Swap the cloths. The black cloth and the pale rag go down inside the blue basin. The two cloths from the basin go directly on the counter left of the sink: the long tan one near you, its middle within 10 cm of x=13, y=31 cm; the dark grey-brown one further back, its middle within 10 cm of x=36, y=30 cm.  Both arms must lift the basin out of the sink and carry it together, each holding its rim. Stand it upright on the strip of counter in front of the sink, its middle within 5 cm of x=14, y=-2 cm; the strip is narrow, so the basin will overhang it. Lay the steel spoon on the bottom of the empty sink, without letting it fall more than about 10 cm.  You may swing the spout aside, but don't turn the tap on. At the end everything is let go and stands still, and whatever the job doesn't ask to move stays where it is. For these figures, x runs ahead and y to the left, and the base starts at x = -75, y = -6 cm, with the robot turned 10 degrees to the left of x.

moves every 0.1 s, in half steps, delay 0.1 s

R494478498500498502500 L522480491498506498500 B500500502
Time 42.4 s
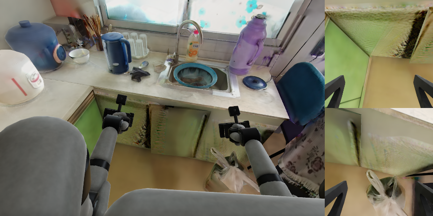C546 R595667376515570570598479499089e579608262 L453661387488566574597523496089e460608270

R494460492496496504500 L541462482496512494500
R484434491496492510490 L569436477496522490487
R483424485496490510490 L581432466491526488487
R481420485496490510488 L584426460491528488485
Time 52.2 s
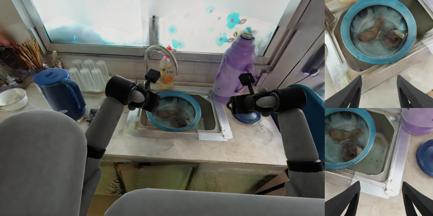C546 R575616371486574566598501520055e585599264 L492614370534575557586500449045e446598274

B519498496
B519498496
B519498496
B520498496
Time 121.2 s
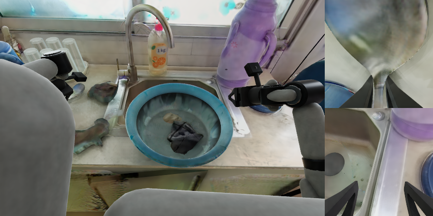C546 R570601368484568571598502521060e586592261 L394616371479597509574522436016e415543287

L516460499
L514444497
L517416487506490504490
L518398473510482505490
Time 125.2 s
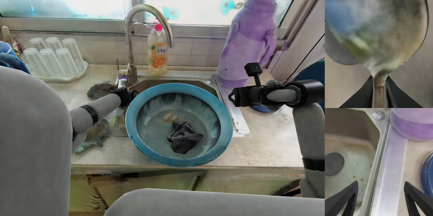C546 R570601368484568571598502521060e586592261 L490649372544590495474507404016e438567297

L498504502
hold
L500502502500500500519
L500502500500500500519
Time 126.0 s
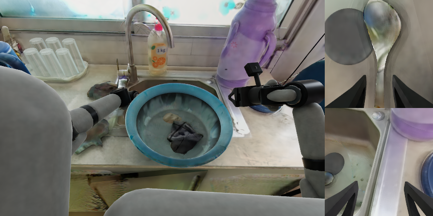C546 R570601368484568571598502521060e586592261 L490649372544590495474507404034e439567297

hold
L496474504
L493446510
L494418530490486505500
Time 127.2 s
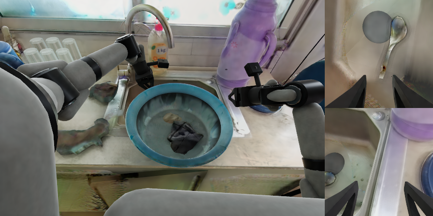C546 R570601368484568571598502521060e586592261 L485609387533594493514488402034e443546306

L494496496
L498508494
L500508494
L500508494
L500506494
L500506494
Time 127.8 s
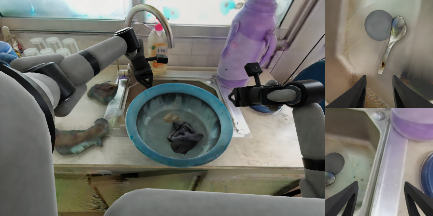C546 R570601368484568571598502521060e586592261 L484606387532594493517487402034e442544306

L500506496
L498504498
L498504500
L500504500
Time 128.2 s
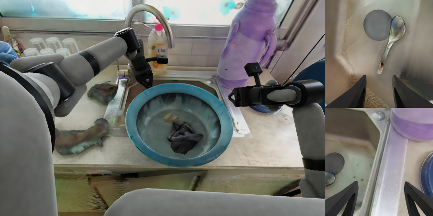C546 R570601368484568571598502521060e586592261 L484607387532594493517487402034e442544306

L500504500
hold
hold
hold
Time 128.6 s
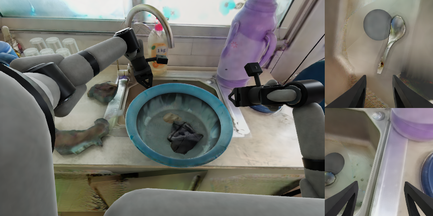C546 R570601368484568571598502521060e586592261 L484607387532594493517486402034e442544306

hold
hold
hold
hold
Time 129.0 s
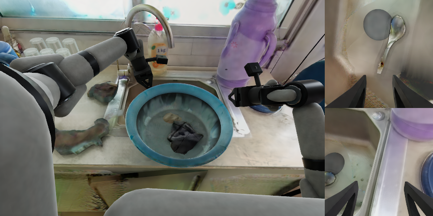C546 R570601368484568571598502521060e586592261 L484607387532594492517486402034e442544306

hold
hold
hold
hold
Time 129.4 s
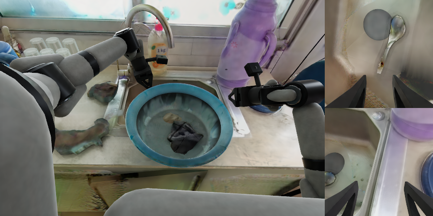C546 R570601368484568571598502521060e586592261 L484607387532594492517486402034e442544306

done
